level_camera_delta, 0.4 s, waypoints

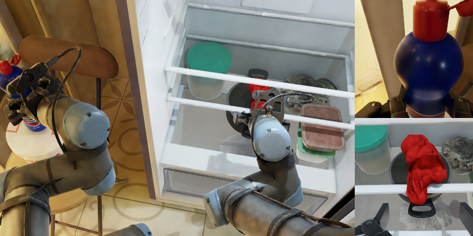R 239 868 576, 14 71 69, 98 0 -19, 88. L -370 672 513, -70 42 58, 63 -1 77, 48. Camera 1372, 0 84 55, 100 0 0

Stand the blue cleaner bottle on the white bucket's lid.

R501499500500500500500 L500505500500499500460
